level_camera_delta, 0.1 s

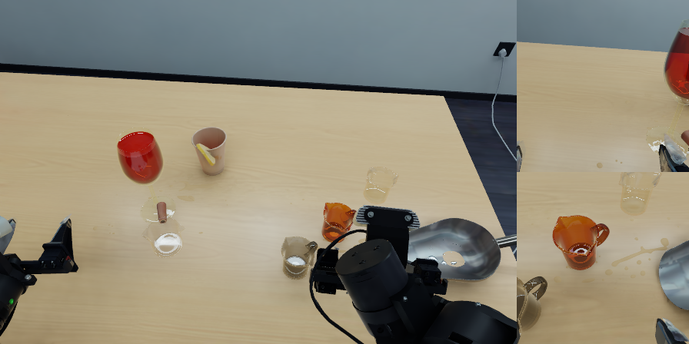R 162 479 263, 9 60 79, 99 0 -12, 88. L -343 459 307, 1 11 99, 100 -5 -1, 88. Camera 605, 0 74 68, 100 0 0

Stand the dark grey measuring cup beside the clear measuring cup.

R471502502484500501500
